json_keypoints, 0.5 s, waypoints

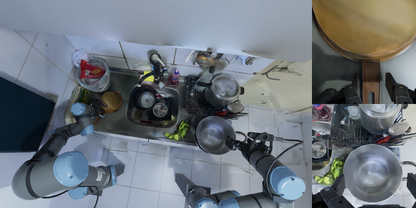R 373 -411 564, 49 2 -87, 4 -100 -1, 88. L 470 417 153, 17 -7 -98, -39 -92 0, 42. Camera 255 -40 1312, 29 4 -96, 15 -99 0
{"right": {"points": [314.1, -414.2, 668.4, 370.9, -357.7, 564.1, 374.9, -465.2, 563.5]}, "left": {"points": [449.6, 426.2, 270.9, 457.9, 388.9, 153.0, 481.7, 446.0, 152.9]}}

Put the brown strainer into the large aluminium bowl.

{"left": {"points": [448.1, 427.2, 263.3, 456.4, 390.1, 145.4, 480.2, 446.9, 145.3]}}
